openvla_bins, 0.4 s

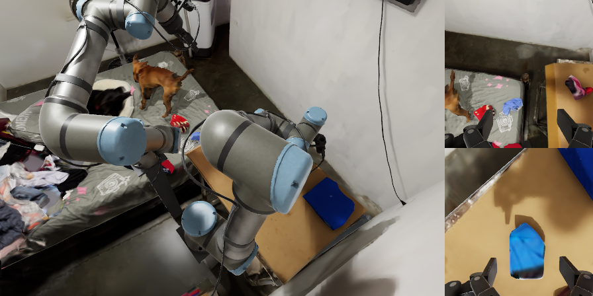R 320 55 1016, 0 56 83, -10 83 -55, 87. L -133 -426 911, 38 23 90, 63 64 -43, 87. Camera 939, 1 -56 -83

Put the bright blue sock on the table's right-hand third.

128 143 151 128 128 128 253 128 128 128 128 128 128 254
